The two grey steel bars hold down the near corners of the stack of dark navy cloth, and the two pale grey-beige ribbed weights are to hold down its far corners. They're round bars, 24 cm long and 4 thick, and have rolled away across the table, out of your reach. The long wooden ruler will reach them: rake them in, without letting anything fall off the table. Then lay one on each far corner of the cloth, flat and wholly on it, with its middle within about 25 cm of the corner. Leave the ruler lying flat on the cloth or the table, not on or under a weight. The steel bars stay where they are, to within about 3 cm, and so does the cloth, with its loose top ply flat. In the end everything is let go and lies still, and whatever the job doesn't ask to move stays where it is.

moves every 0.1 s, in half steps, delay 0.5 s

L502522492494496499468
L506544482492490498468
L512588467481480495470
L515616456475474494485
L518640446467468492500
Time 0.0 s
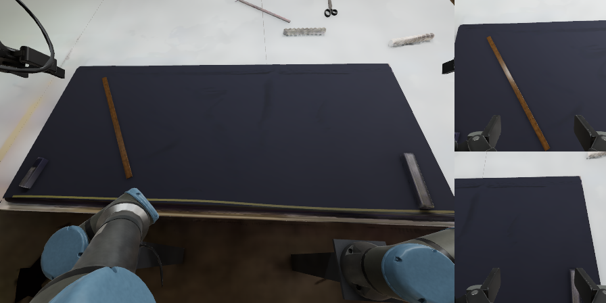C562 R618576337501587550600501496088 L388579349501588547600501494088

L518644442468466494500
L520646441467466492500
L520648441467466492500
L520642445469468491500
L518638446470470493500
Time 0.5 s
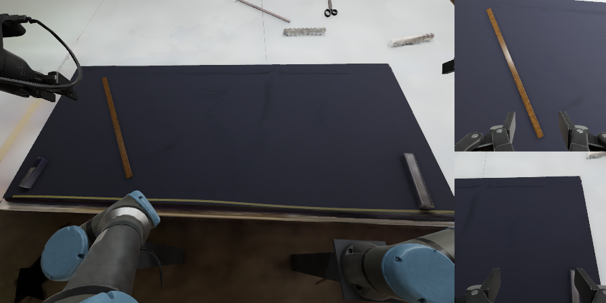C562 R618576337501587550600501496088 L390596342499594535600498507056

L514604461478478495500
L510574470483482496500
L504532488493492500500
L501514494
hold
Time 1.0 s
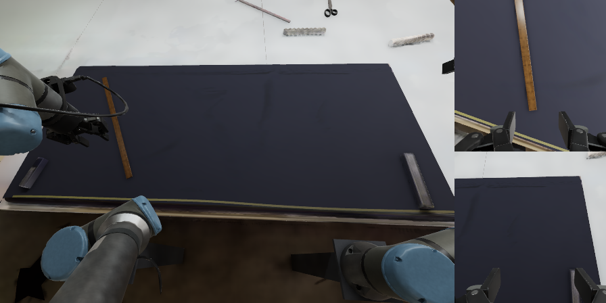C562 R618576337501587550600501496088 L395629329499600510594498534056

hold
hold
L500518500
L500536500
L499568498
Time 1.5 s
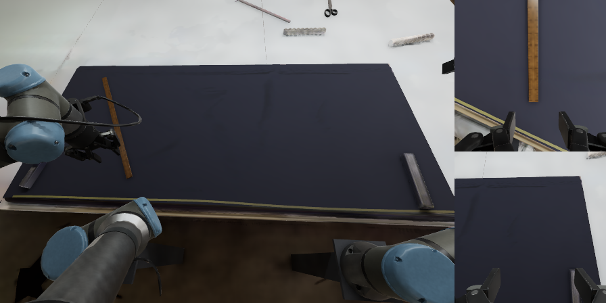C562 R618576337501587550600501496088 L396641324500600500590500543056

L499584498
L499598498
L499596498
L499576498
L499556498
L498528501
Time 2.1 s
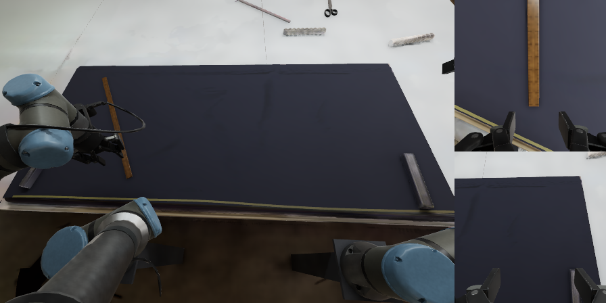C562 R618576337501587550600501496088 L396649324500600500590500543056

L500512500
hold
hold
hold
hold
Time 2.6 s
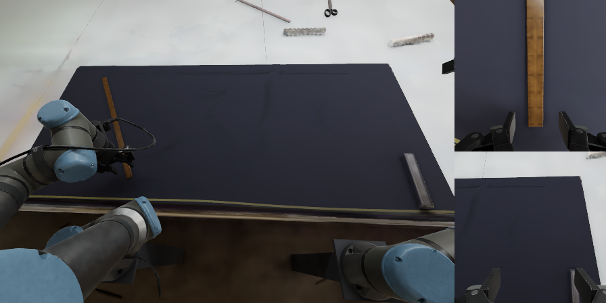C562 R618576337501587550600501496088 L396667324500600500590500543056

L500510500
L498522501
L499528498
L499526498
L499518498
L500516500
L500508500
L500506500
